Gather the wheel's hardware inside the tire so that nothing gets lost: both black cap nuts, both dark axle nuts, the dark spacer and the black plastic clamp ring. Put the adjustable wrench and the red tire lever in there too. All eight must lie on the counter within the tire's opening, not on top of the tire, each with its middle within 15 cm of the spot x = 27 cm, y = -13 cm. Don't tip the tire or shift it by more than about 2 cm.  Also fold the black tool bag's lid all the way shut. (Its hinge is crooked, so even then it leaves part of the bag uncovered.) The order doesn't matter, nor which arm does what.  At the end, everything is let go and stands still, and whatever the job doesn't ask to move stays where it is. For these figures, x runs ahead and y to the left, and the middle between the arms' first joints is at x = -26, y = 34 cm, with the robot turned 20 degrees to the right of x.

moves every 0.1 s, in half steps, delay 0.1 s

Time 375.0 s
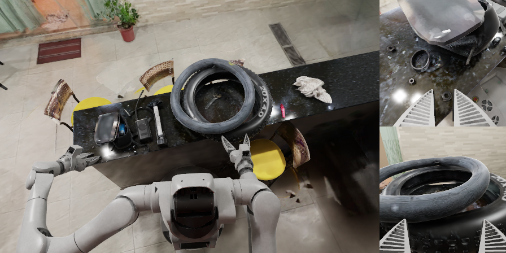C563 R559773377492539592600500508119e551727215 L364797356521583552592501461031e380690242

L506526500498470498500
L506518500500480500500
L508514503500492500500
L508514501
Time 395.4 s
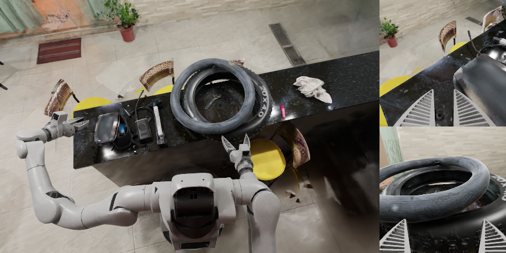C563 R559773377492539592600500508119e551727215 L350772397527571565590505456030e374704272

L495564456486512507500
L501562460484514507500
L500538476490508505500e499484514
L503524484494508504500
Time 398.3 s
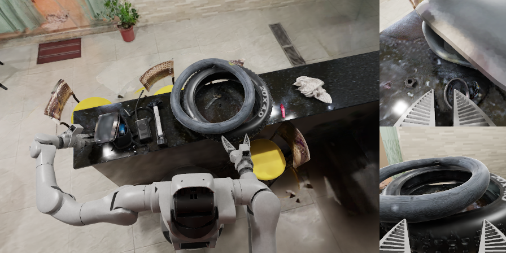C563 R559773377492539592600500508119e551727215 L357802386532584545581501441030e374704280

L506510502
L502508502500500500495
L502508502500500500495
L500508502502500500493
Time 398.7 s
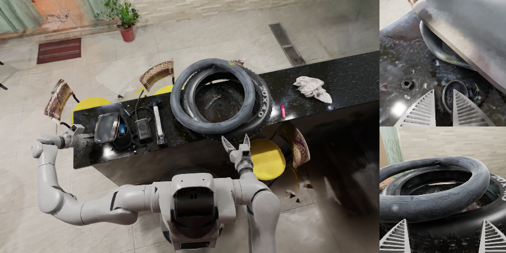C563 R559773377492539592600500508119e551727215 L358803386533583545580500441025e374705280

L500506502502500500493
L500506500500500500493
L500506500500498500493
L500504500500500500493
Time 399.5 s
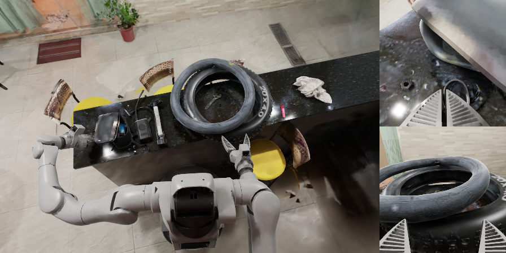C563 R559773377492539592600500508119e551727215 L358804387533583545580501441003e374706280

hold
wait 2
L479474509506492500507
L457444517512486501500
L448424523516482499500
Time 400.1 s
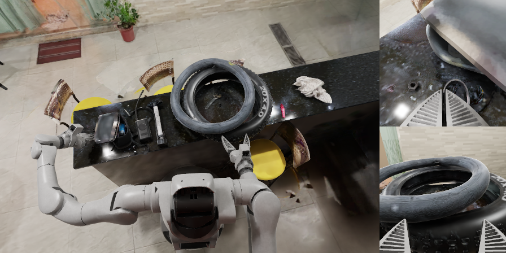C563 R559773377492539592600500508119e551727215 L354798389530581551583504445003e374705278

L448412527518480497500
L460404534520480495500
L472400538520480495500
L503404544516484493500
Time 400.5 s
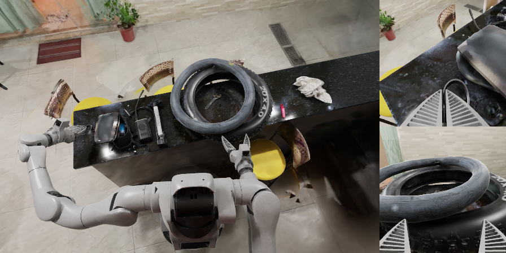C563 R559773377492539592600500508119e551727215 L344778396523572566590510458003e374704272

L529406550515488489500
L549430545511494491500
L556450538506498492500
L560462532504500492500
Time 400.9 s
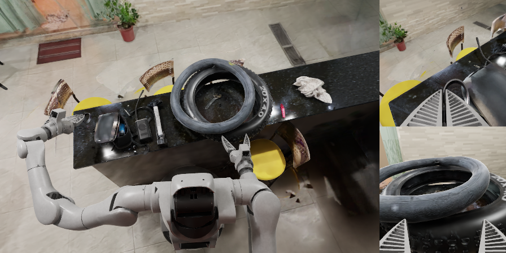C563 R559773377492539592600500508119e551727215 L352764405523565572593507463003e374705270

L562466530503500492500
L568470528503502492500
L570476527501502492500
L573482525500502494500
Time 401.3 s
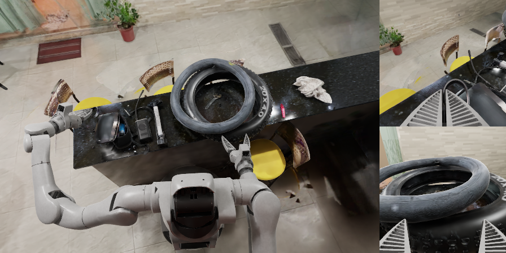C563 R559773377492539592600500508119e551727215 L364759410527563573593503463003e374705271

L573482523500504494500
L575484521500504494500
L573484521500504494500e501518516
L575484519500504494500e501520518
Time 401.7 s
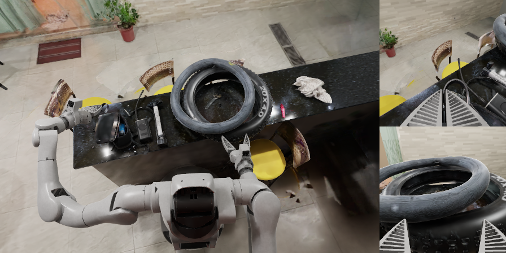C563 R559773377492539592600500508119e551727215 L378757414531562572592499461003e374707273

L573480523500504494500
L575482521500504494500
L573482519500504496500
L573482517500504496500
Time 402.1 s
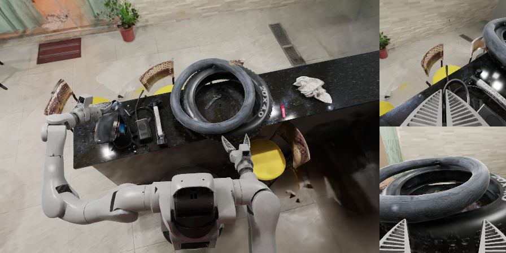C563 R559773377492539592600500508119e551727215 L391755418535561571591495459003e374709276

L575484517500504494500
L575484517500504494500
L573484515
L573484515500504496500
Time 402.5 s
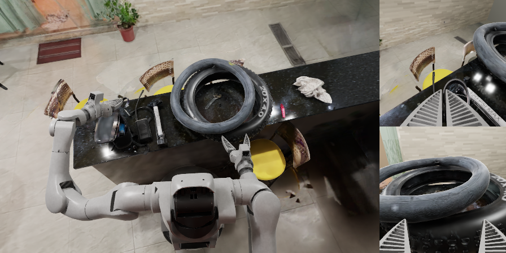C563 R559773377492539592600500508119e551727215 L405753421538560570590492457003e375711280

L577486513500504494500
L575484515
L577486513500504496500e500496524
L577486513500506496500e498484524
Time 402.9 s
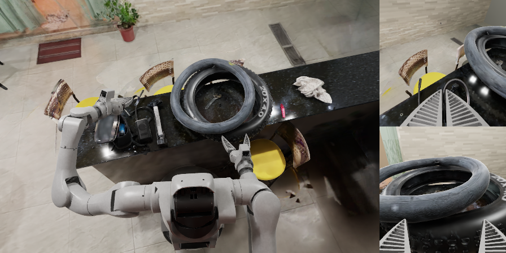C563 R559773377492539592600500508119e551727215 L423752424543559568589488455003e376715287

L565486514502504498500
L569484512
L577486511500504496500e500488530
L579486511500506496500e498476530
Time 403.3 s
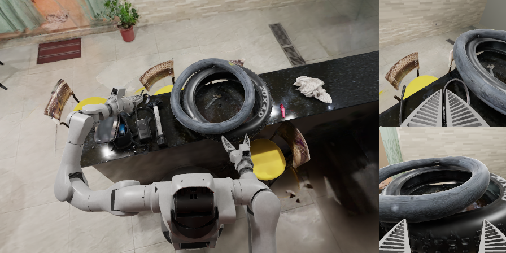C563 R559773377492539592600500508119e551727215 L435751426545559567587486453003e376715292

L563482516502504498500
L569482514
L575482513502506498500e505490540
L577486511500508498500e505482542
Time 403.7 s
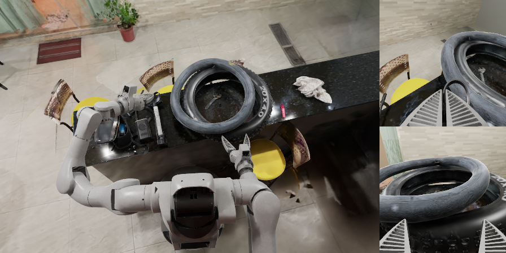C563 R559773377492539592600500508119e551727215 L450751428548558566586484451003e377713299

L567482516
L571480517502504500500
L579490513500508500500
L577494513500508500500e517492555
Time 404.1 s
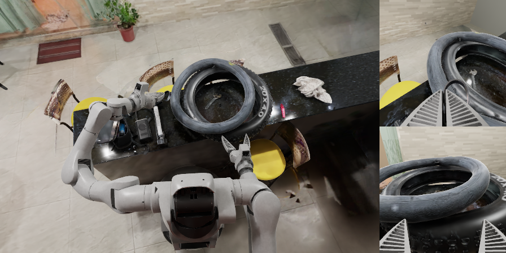C563 R559773377492539592600500508119e551727215 L464751431550559563584484448003e379713309

L575496513498508500500e517488553
L567494520500506502500
L571500519498506502500
L573508513496506502500
